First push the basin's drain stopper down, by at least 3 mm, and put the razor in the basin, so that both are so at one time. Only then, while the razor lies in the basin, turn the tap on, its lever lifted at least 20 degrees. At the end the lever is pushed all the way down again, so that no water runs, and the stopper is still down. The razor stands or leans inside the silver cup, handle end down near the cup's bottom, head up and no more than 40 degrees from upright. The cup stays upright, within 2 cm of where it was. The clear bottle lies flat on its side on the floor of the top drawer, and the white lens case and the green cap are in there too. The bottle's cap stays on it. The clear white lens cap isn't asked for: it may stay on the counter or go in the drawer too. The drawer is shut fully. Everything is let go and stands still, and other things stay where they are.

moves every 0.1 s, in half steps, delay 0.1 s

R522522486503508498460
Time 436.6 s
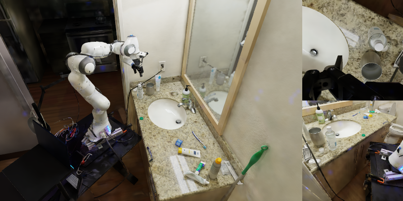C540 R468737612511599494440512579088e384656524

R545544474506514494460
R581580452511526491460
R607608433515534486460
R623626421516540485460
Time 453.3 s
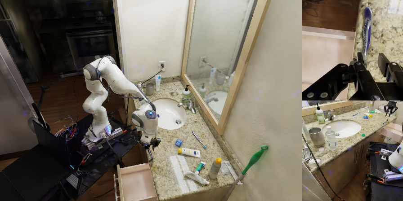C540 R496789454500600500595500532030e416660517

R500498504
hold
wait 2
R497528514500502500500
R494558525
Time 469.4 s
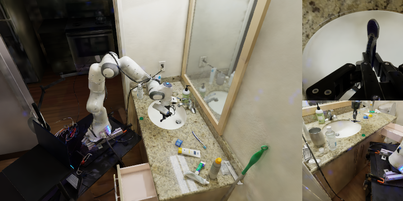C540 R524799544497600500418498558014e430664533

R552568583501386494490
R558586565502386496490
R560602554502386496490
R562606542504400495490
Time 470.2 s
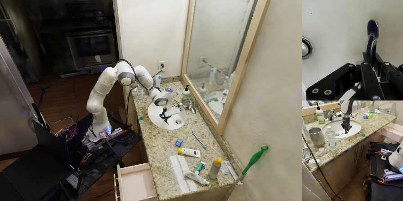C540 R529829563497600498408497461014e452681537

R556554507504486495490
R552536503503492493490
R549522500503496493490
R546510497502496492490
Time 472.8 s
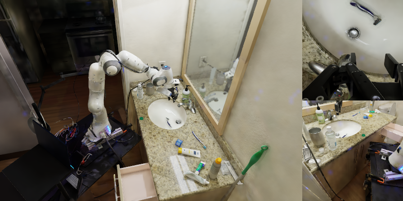C540 R543776577520598504432511573050e428664540

R632462530528600487500
R618510523521576492500
R608538517515554493500
R585544511510534494500
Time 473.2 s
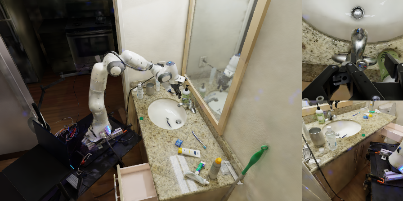C540 R555770581527596505470503595050e432666543

R568538507506520494500
R553520502503512493500
R542506499501508494500
R534490498500506493500
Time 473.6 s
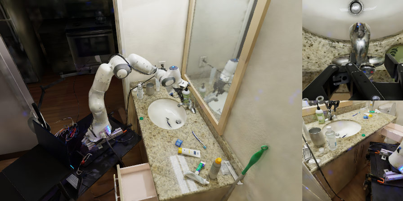C540 R563781583527596506482499598050e442673545

R528480496500504493500
R524476497500504493500
R523474495501504494500
R523474495501504494500
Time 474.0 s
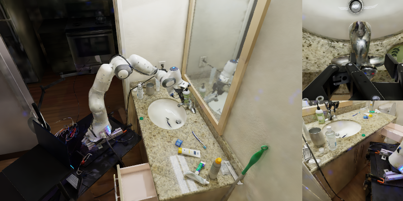C540 R565783583528596505483499599050e443674546

R523474495501504494500
R518480495
R510488496
R503494498
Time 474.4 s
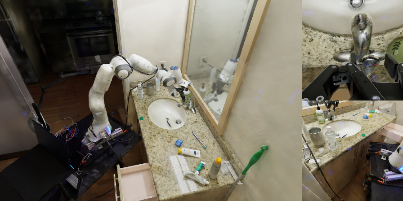C540 R567780583530595506484499599050e443674546

hold
hold
hold
R498500501498500501460
R498500501498500501460
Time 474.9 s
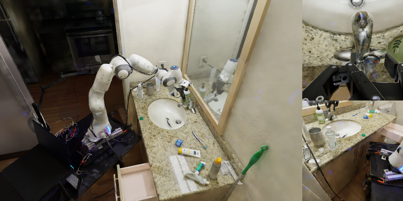C540 R568780583530595505485499599049e443674546

R498500501500500500460
R497500499500500500464
R499500498500500500474
R499500498500500500476
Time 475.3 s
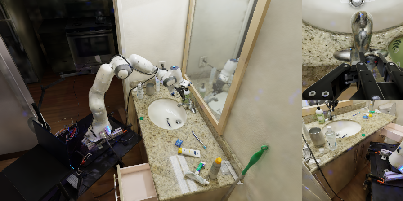C540 R568780583530595505485500599024e443674546

R499500498500500500476
R499500498500500500476
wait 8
R507490500499500506490
R518478503499500510490
R529468505497500514490
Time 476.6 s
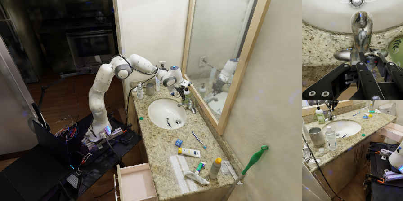C540 R568779583530595505485500599024e444675546

R538460507498500515490
R548458508500498514490
R553456509501498513490
R548464508501496509490
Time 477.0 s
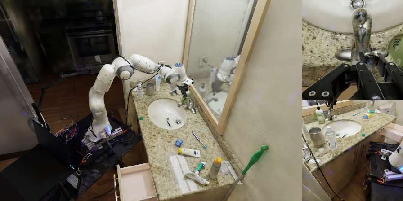C540 R570777583522597502486501599024e447677547

R540472508503496505490
R532478506504494502490
R527482505504494500490
R524484504504494500490
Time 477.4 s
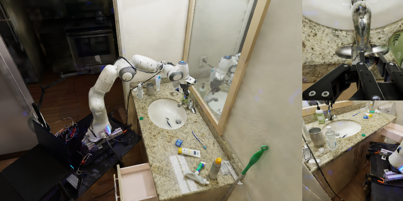C540 R572775584519598501487502599024e449680548

R521486503506494498490
R519488504503494498490
R512492504
R505496504
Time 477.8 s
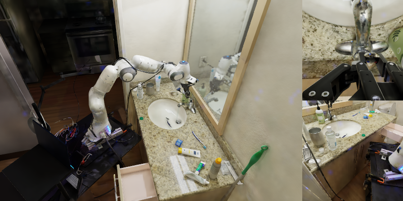C540 R575773584519598502485501599024e450681548

R500498504
R498500504
R496500505
R495502503
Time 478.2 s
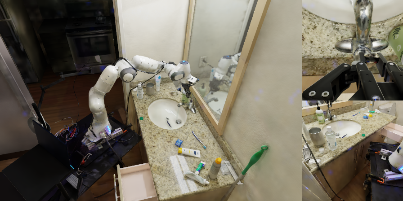C540 R576773584520598503484500599024e451682548

R495502503
R495502503
R495502503
R495502503
R495502503
R495502503
R495502503
R495502503
R495502503
R495502503
R495502503
R495502503
R478514502502500499490
R460526499
R448536497503500489490
R440546495504500483490
R437554494503502479490
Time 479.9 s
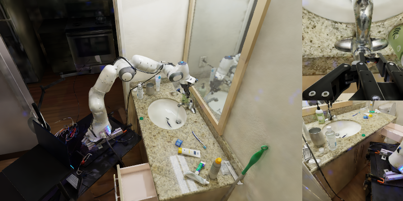C540 R575773584524597504483500599024e448679547

R435560494503502479490
R436562493502504485490
R438566492501504490490
R441566490500504493490
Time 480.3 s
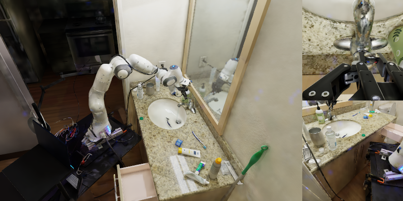C540 R571776583537592508482499598024e443674545

R448562488500506493490
R452560488499506491490
R455556485499506491490
R457552484499506498490
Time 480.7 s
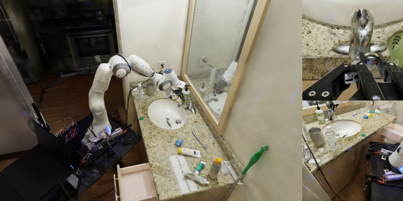C540 R567780583545589510482499598024e440672545

R457552484496506505490
R457552484495506510490
R456552483496506512490
R456552483496506512490
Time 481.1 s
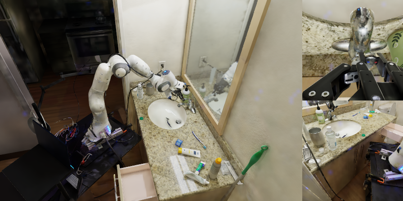C540 R568780583549586511482499598024e440672546

R456552483496506512490
R456552483496506512490
R456552483496506512490
R472532489498504508490
R486514497499502503490
R486514497499502503526
R486514497499502503526
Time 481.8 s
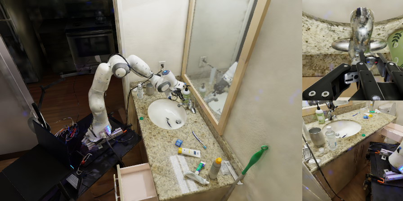C540 R568780583549586511482498598024e440672546

R486514497499502503526
R492510491499502503517
R498504485498504501508
R501500487
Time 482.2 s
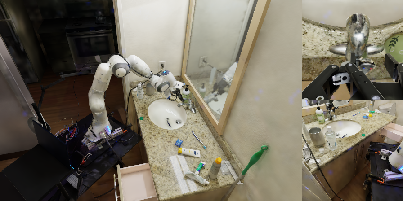C540 R566782585548587511481498598051e440672546

R503498486
R502498492
R501498497
hold
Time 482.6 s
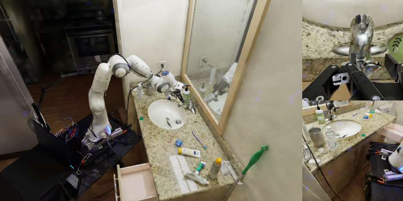C540 R566782583548587510482498598051e440672546

hold
hold
R489468497497502514500
R480440494495502527500
